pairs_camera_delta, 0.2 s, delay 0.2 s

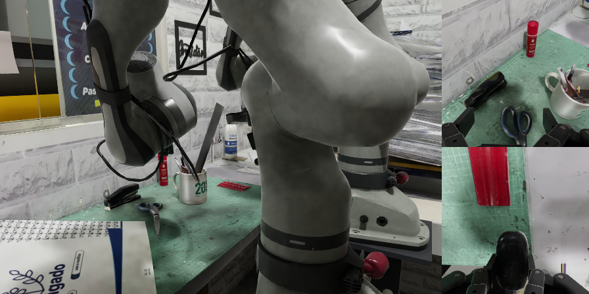R 148 38 1138, 17 98 -4, 60 -7 80, 39. L -203 36 913, -14 55 83, 98 -3 18, 87. Camera 372, 0 -98 -20

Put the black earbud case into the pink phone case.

R: position x=+51 y=+0 z=-21 rotation rx=-3.5 ry=-2.3 rz=-3.7 grip=-39 | L: position x=+0 y=+0 z=+0 rotation rx=+0.1 ry=+0.0 rz=+0.0 grip=+1
